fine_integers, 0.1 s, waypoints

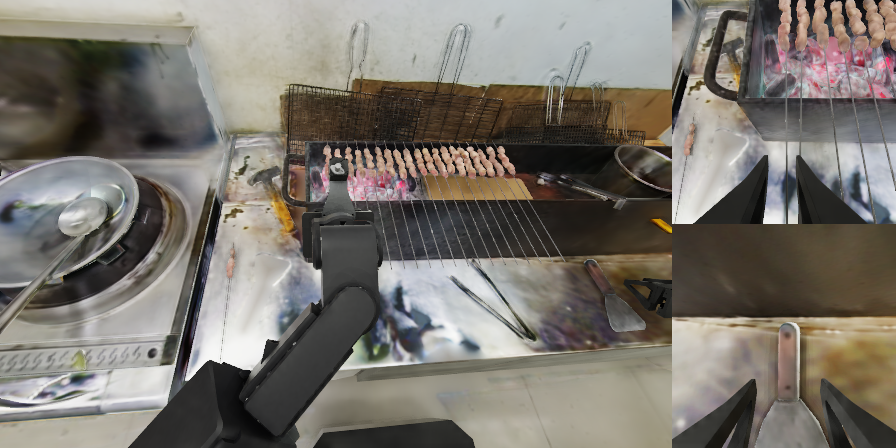R 468 -535 89, 77 1 -64, 1 -100 0, 50. L 536 231 281, 70 0 -71, 0 -100 0, 21. Camera 277 270 667, 55 -9 -83, -7 -100 7
46785,-53514,8924,-28437,-228,-13313,4952,53628,23122,28142,29058,51,11928,2091

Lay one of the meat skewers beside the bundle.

46793,-53514,8909,-28477,-170,-13234,5002,53841,23307,27542,29132,168,11907,2208
